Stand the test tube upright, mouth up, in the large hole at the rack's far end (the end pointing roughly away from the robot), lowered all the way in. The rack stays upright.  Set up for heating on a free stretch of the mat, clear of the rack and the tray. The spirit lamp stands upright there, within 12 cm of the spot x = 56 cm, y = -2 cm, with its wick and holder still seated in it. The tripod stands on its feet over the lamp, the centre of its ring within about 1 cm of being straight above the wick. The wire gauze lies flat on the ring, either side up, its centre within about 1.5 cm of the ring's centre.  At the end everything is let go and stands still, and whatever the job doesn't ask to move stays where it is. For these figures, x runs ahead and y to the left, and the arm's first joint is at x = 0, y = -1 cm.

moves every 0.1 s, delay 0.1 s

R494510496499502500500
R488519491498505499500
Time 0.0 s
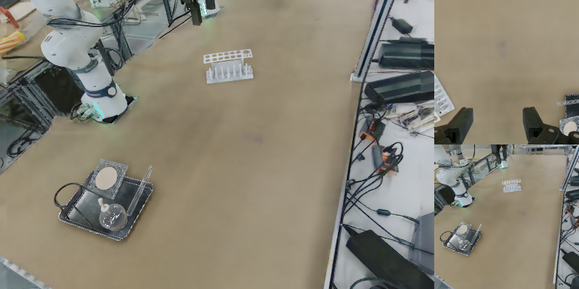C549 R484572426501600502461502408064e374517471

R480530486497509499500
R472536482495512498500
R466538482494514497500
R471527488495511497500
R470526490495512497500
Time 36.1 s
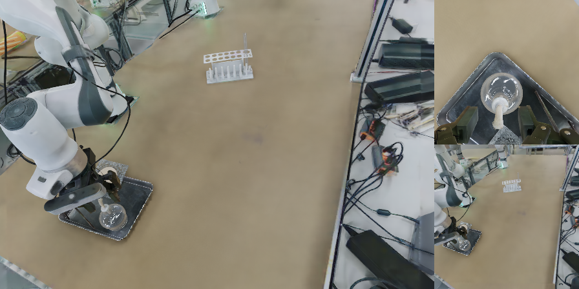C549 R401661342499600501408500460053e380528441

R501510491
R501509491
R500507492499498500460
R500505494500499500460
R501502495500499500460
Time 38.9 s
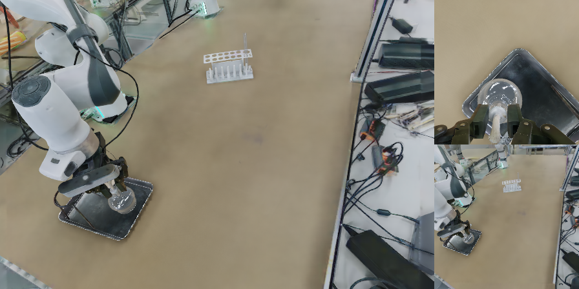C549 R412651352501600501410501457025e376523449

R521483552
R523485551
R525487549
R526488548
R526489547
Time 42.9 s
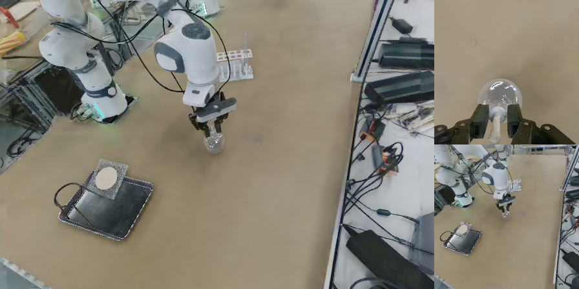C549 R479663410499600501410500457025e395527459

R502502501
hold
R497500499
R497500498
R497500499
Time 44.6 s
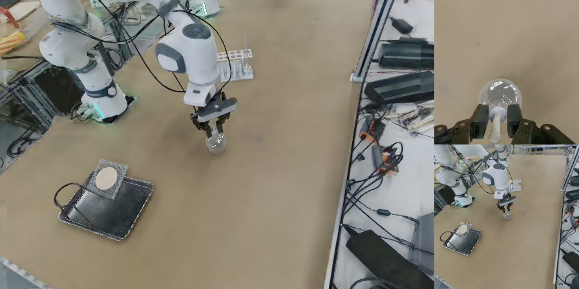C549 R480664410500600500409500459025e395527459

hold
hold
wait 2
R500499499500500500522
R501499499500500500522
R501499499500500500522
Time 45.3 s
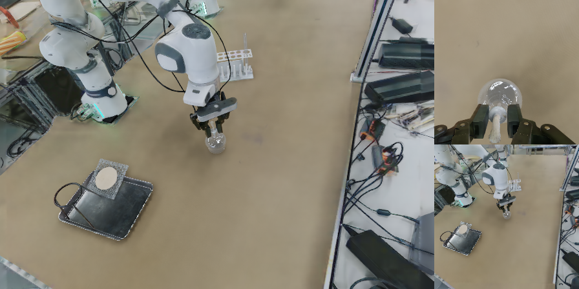C549 R479664410500600500409500458030e395527460

R500500499500500500516
R500501500500500501510
hold
hold
hold
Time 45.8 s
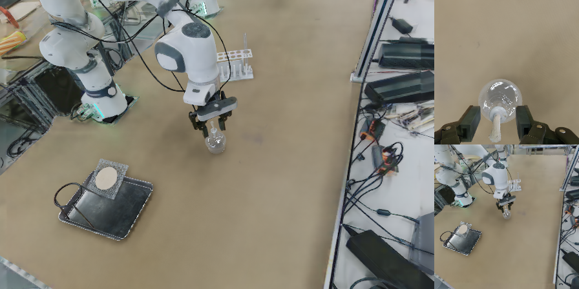C549 R479663410500600500409500458047e395526460

hold
hold
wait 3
R500489499
R500477498
R495455494500498500500
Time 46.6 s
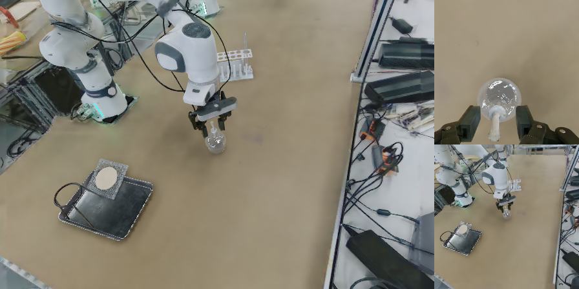C549 R479663410499600500409499458047e393526460

R490436490500495499500
R478426483500490499500
R467424478500486498500
R455433471500483499500
R447443467500480499500
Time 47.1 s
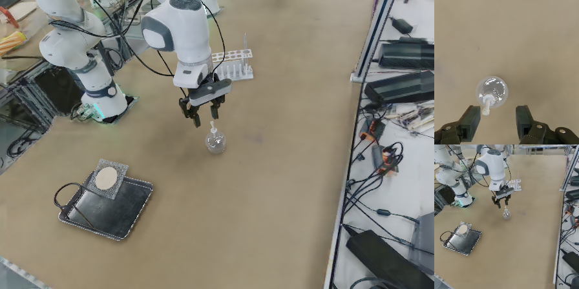C549 R472640403499600500414499449047e383521463

R447460469501480499500
R450473473501481499500
R454481477501482499500
R467489486500486499500
R468491486500486498500
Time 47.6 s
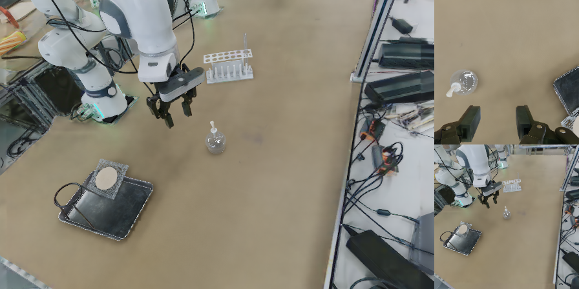C549 R455628391498600500426499433047e371518466

R466491484500486498500
R460491480500484498500
R466491484500487499500
R465493483500487498495
R465494483500486498495
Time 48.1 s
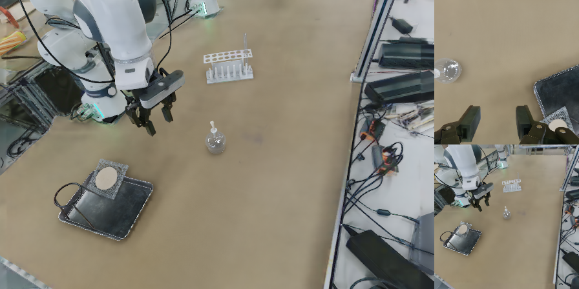C549 R443626383499600500437499423046e366517466

R461495480500484498500
R468496484500487499500
R467497484500487499500
R466498483500486498500
R462499480500485498500
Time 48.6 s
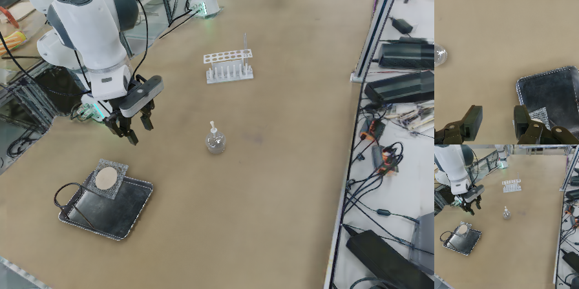C549 R431626376498600501449500414042e363517466

R468498483499488498500
R467499482499488498500
R467501482499488498500
R463502479499487498500
R471502482499490498500
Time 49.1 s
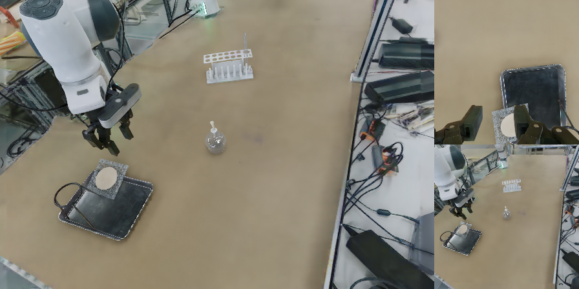C549 R418627368498600501461500408042e361517465

R470504480499491498495
R469506478498491498495
R465508474498490498500
R472508477498492498500
R472509474497494498500
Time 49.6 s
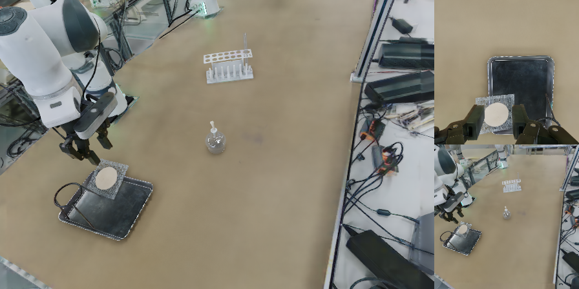C549 R404628362498600503469502405037e360517464

R472511471497496498500
R469512468497497497500
R476510472497498497500
R475511470497498497500
R475512468497498497500
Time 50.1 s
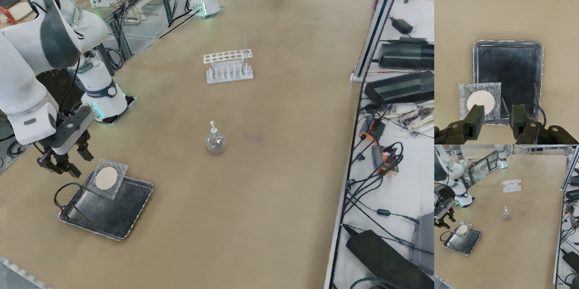C549 R392632356498600502471502404037e361518461

R471514464497498497500
R477512468497499498500
R478513468497499498500
R481513470497498498500
R482513470497498497500
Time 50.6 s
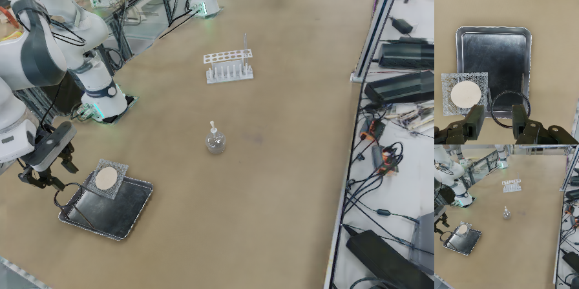C549 R381637349498600503471502404037e364519456

R482513472497499498500
R485511473497499498500
R491508477497499498500
R494506479497498498500
R496506480496498498500
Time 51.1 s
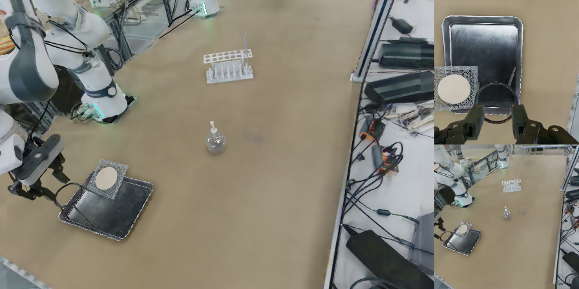C549 R375641345498600503472503404037e366520452

R495506481496499498500
R495506481496499497500
R494506482497499497500
R494506481497499498500
R496505482496499498500
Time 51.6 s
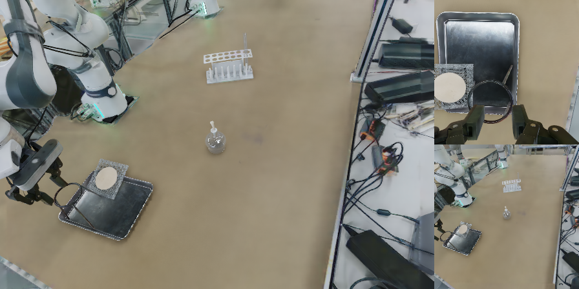C549 R373643343498600503472503404037e368521450

R498503483496499498500
R500502485496499498500
R501501486496499498500
R501500486496499498500
R501500486496499497500
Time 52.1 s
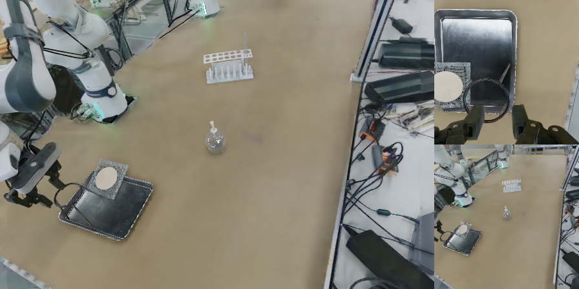C549 R372644342498600502472502404037e368522448

R501500489497499498500
R500501493
R501501496
R502500499
R502500500
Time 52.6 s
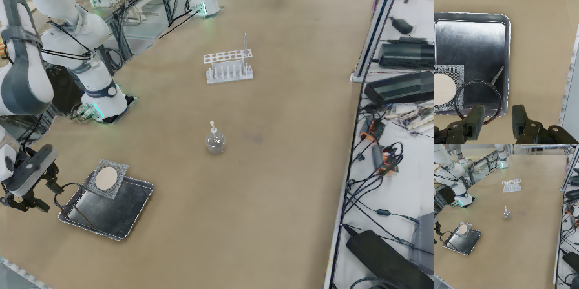C549 R372644339500600500473500404037e369522448

R502499501
hold
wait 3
R499508501
R498515501501501500500
R497520501
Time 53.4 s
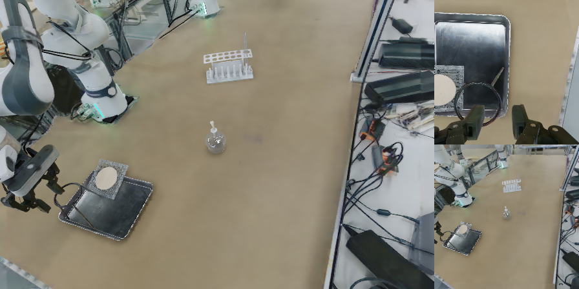C549 R372645339500600500472500404037e369523447

R497519501500501500500
R498518501
R499516502
R500514503
R500514504
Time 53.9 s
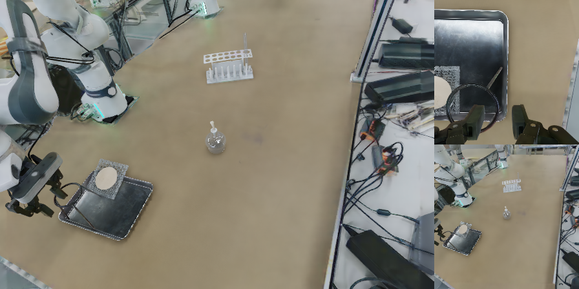C549 R372650338500600500471500404037e371524444

R500512504
R500511504
R500511504
R499509504
R499507504
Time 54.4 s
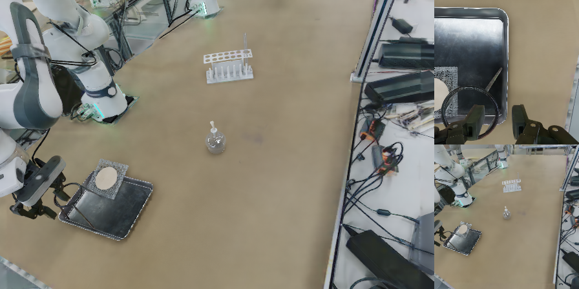C549 R372653338500600500471500404037e372525443

R499505504
R500504504
R500503504500500499464
R500503504500500500464
R500502503500500500466
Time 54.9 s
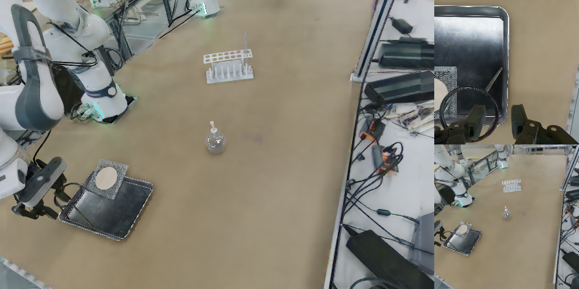C549 R371654339500600500471500404027e372525443

R501500502500500500473
R501499501500500500480
R501498500500500500487
R501498500500500500494
R501498500500500500494
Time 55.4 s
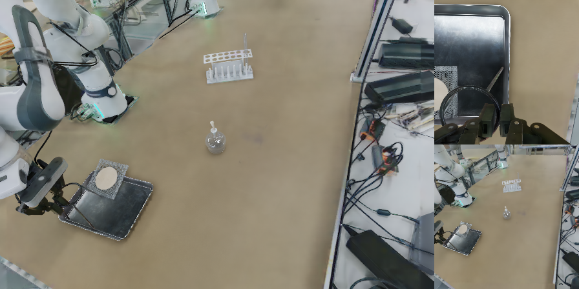C549 R372655339500600500471500404007e372525443

R501498500500500500494
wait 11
R503491505
R507482508
R519470521
R530462533
R535463540
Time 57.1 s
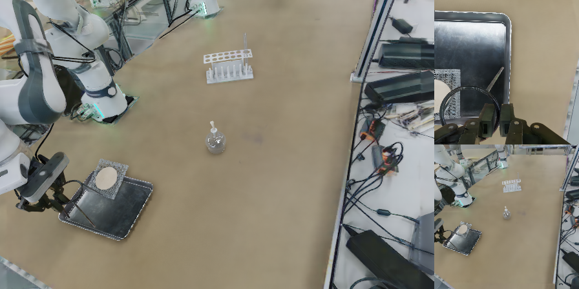C549 R376648341499600499472499404007e370523447

R536468543
R533473542
R521484532
R521486530
R523486530
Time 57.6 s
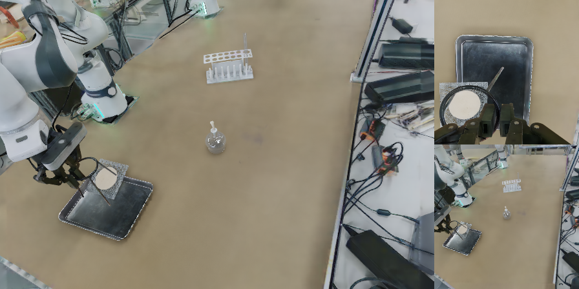C549 R389638352501600499472499404007e363518458

R528484532
R522487525
R524486526
R524486526
R529485529
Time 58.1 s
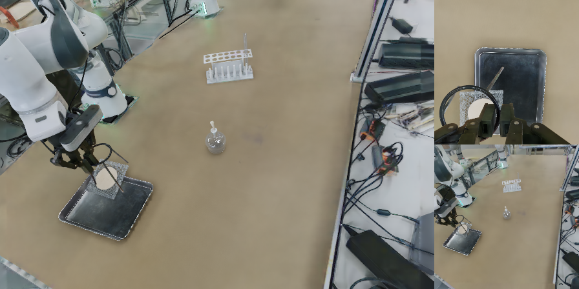C549 R400633360501600499472499404007e359517464

R522488523
R523488524
R525488524
R530487527
R522490522
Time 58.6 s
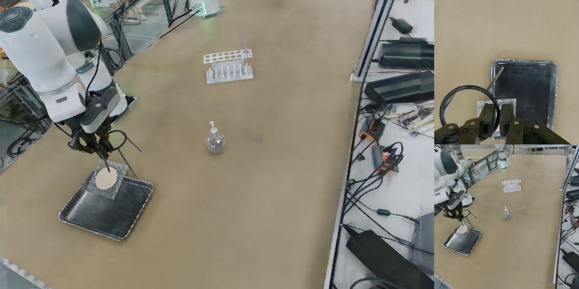C549 R411629368501600499472500404007e357516467

R524490522
R525490522
R530489524
R523492519
R525491518
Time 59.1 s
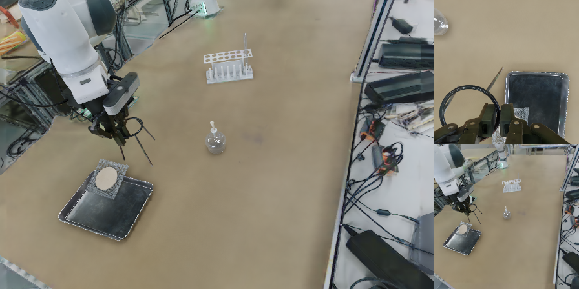C549 R423625376502600499472500404007e356516470

R528491518
R534489520
R527490515
R530491515
R533492515502502501494
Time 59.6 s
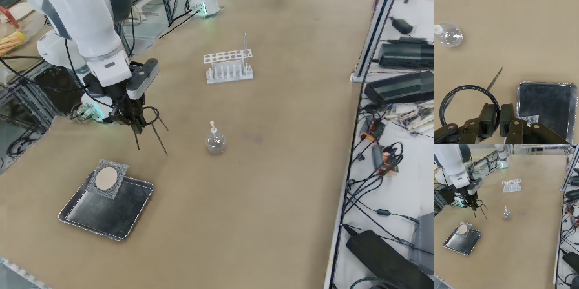C549 R434622383501600498473499404007e357516471

R539492517502502501494
R531495513503502502494
R534498513503502502494
R537499513503502502494
R543500515503502502494
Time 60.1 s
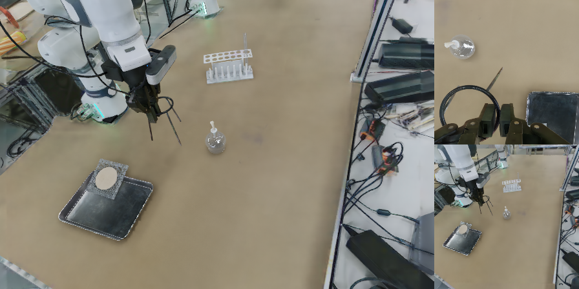C549 R445619389502600498473498404007e360516470

R535501511503502503494
R537503511503502503494
R539505511503502503494
R545505513503502502494
R536505510503502502494
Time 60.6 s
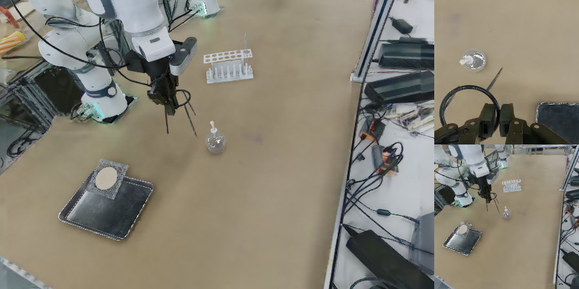C549 R458618394502600498473498404007e366517469

R534508510503502502494
R530511508503502503494
R529512508503502502494
R528512508503502502494
R526511506502502502494
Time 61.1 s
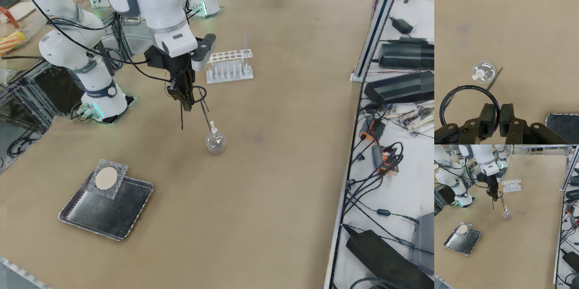C549 R468620399502600498473499404007e372518467

R520509503502502502494
R517509502502502502494
R515510501502502501494
R514510502502502501494
R515511502502502501494
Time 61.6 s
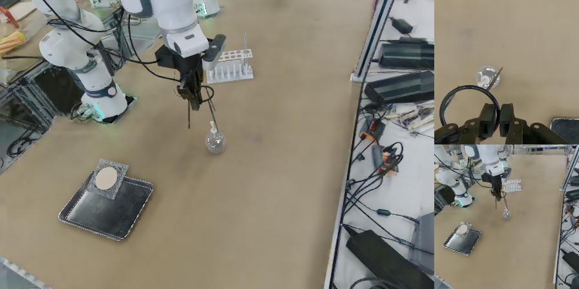C549 R472622400501600499473499404007e376518466

R516511503
R516511502
R514510501
R512509499
R510507498
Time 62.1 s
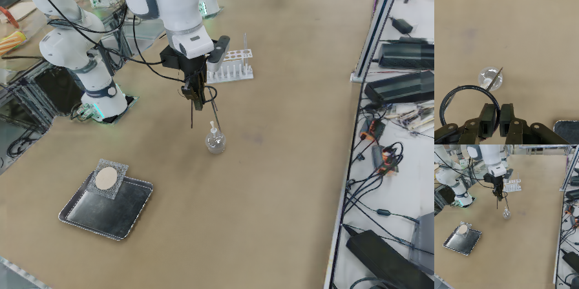C549 R474623402500600499473499404007e378519466

R510506498
R510506498
R508506498
R506505498
R503503499
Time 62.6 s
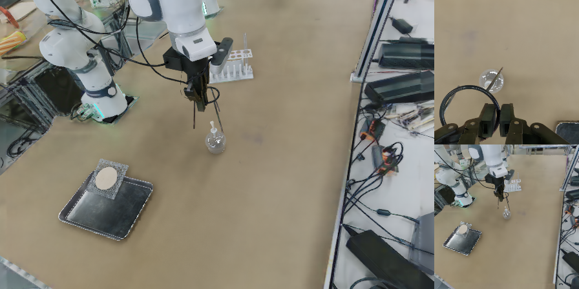C549 R476625401500600500471500404007e379519465

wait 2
R499498500
R498498501
R498499501
R498499501
R498499501
R498499501
R498499501
R498499501
R498499501
R498499501
R498500501
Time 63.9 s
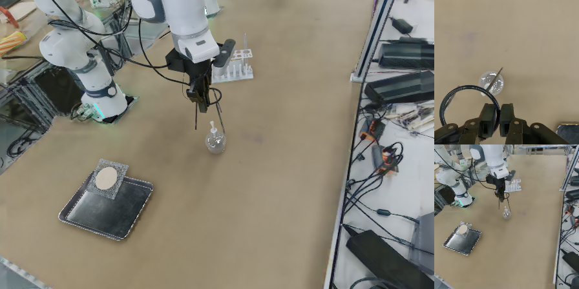C549 R477625401500600500471500404007e381520464

R498500501
R498501501
R498501501
R498501501
R498501501
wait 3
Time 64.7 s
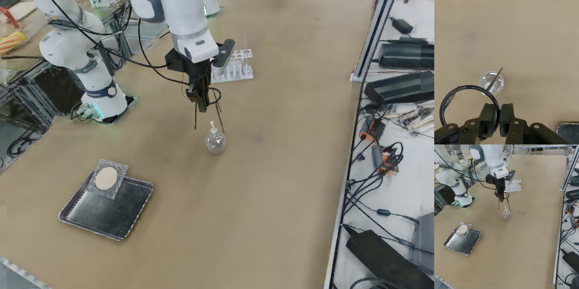C549 R477625401500600500471500404007e380520464

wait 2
R499512500
R498524500
R499537500
R501546499
R503541498
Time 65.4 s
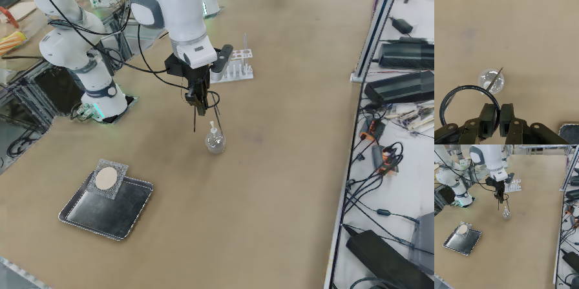C549 R475632402500600500471500404007e381520464

R505533497
R506532496
R507531496
R506530496
R506529496
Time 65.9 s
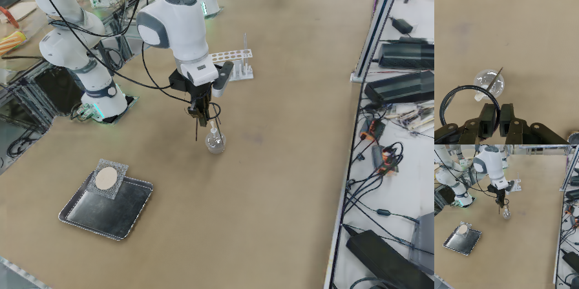C549 R475643403500600500470500405007e385522463

R506526496
R506522496
R505519496
R505515495
R505514495
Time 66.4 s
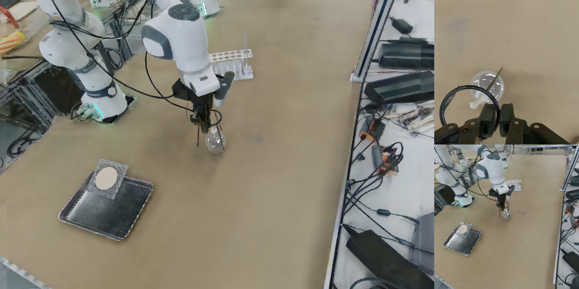C549 R475650403499600500470500405007e388523461

R505514496
R505513496
R505512496
R506511496
R506510496
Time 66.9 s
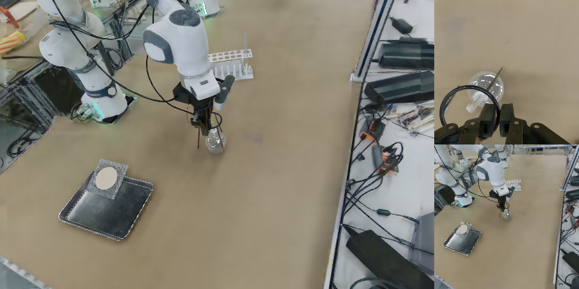C549 R475652403499600500470500405007e389524461

R505509496
R505508496
R505507496
R505506496
R505506496
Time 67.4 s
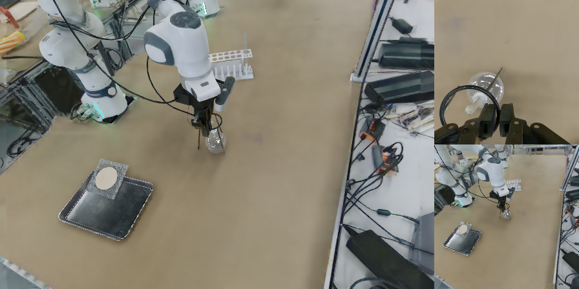C549 R475653403500600500470500405007e390524460

R504505496
R504503497
R503501497
R503499498
R503498498
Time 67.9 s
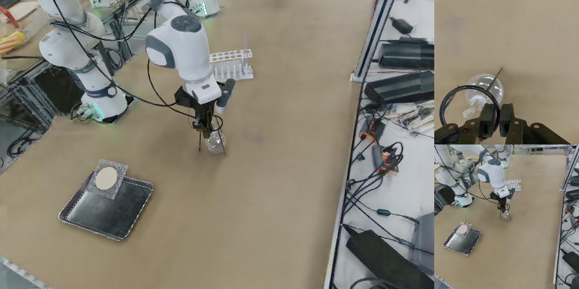C549 R476655402500600500471500404007e391524460

R502498498
hold
hold
hold
hold
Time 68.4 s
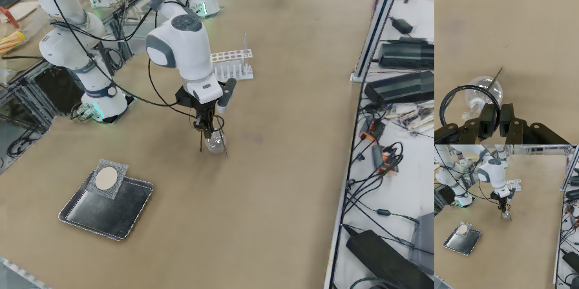C549 R476655401500600500471500404007e391525460

R498500501
hold
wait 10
R500499500500500500514
R500499500500500500510
R500499500500500500510
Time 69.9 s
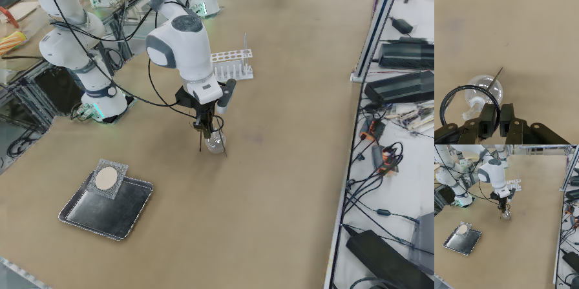C549 R476655401500600500471500404014e391525460

hold
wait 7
R498489501
R496478500
R481463498495501502500
R466453496491501504500
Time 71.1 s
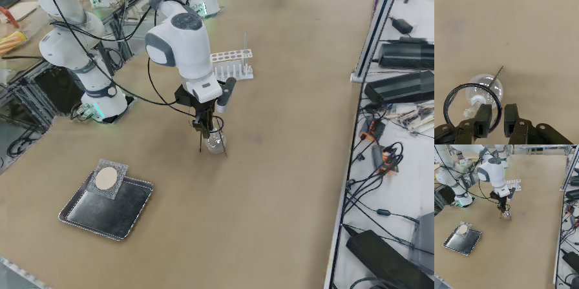C549 R475651401500600500471500404017e388523461

R454460496487502505500
R446472500485503506500
R443485504484503506500
R457494506488503504500
R459500506487503504506
